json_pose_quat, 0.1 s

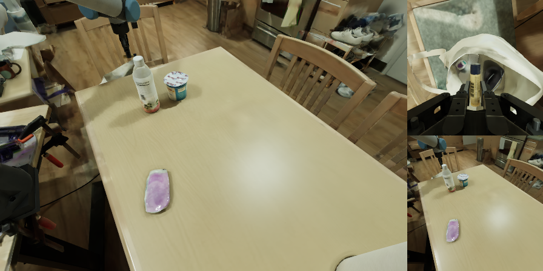R 502 602 9, -1 0 -100, -19 -98 0, 15. Camera 355 -431 530, 31 55 -78, 87 -50 0
{"arm": {"position": [0.502, 0.602, 0.009], "rotation": [0.000, 0.995, -0.098, -0.003], "gripper": 0.015}}

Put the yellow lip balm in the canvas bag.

{"arm": {"position": [0.502, 0.612, -0.033], "rotation": [-0.002, 0.995, -0.098, -0.002], "gripper": 0.000}}
